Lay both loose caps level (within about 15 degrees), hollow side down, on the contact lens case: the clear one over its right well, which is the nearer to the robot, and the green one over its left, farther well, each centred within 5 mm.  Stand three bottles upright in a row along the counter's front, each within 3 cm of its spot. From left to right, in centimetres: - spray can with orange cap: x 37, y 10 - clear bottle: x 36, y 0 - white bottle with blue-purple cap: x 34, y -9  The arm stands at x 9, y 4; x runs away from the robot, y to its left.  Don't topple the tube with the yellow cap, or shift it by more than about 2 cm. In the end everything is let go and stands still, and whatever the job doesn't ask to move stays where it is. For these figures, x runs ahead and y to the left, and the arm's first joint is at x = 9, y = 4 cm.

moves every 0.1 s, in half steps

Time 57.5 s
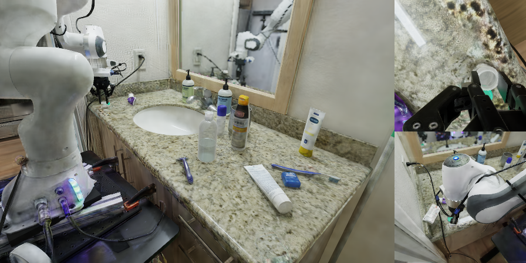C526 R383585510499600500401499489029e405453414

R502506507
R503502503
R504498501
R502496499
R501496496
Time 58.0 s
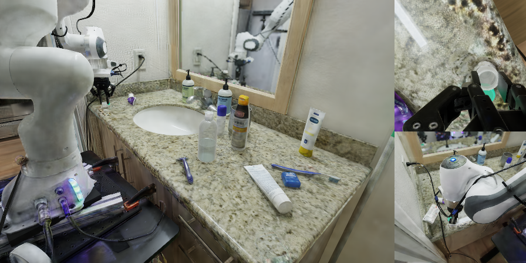C526 R383586511500600500401500489029e405454415

R501498496
R501498496
R501498496
R501498496
R501498496
R501498496
R501498496
R501498496
R501498496
R501498496
R499498496
R499498496
R499498496500498500519
R499498496500498500519
R501498496500500500519
R501500498500500500513
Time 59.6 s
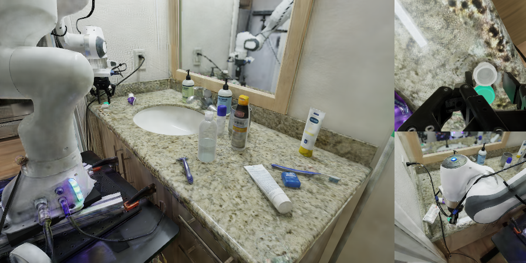C526 R383586511500600500401500489046e405454415

hold
hold
hold
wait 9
R499490502500500500540
R499480502500500500540
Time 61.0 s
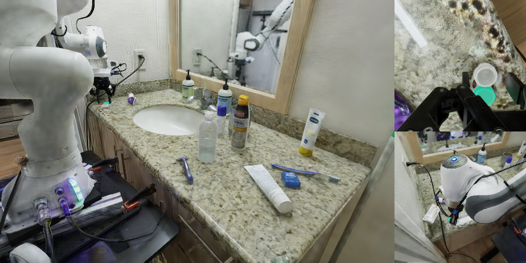C526 R383586511500600500401500489050e405454415

R499448502500500500537
R500420500500500500528
R528392483499510502519
R554376466499518504510
R600396438500534506500
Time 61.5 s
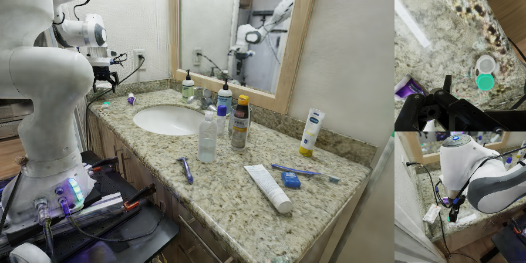C526 R387571510500600500400500494088e406449406

R637422412500546508500
R661446390500554508500
R668460379499560510500
R662462378499562510500
R657460380499562510500
